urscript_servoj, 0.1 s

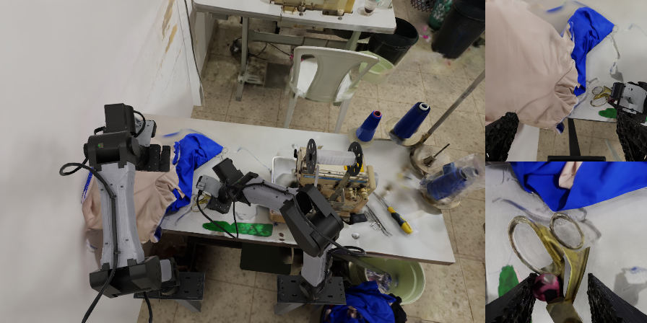R joints 44 105 63 -20 -18 -27, 269 107 51, 11 52 -85, 96 -26 -3, 48. L joints 12 77 98 -85 6 10, 271 263 309, 44 -1 -90, 0 -100 1, 94. Camera -138 17 988, 52 -1 -85, 2 -100 3
servoj([0.7627, 1.8360, 1.1014, -0.3551, -0.3098, -0.4636]) # right
rq_move(126) # right
servoj([0.2066, 1.3443, 1.7150, -1.4838, 0.0999, 0.1739]) # left
rq_move(0) # left

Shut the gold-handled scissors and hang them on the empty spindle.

servoj([0.7627, 1.7878, 1.1314, -0.3906, -0.3078, -0.4646]) # right
rq_move(145) # right
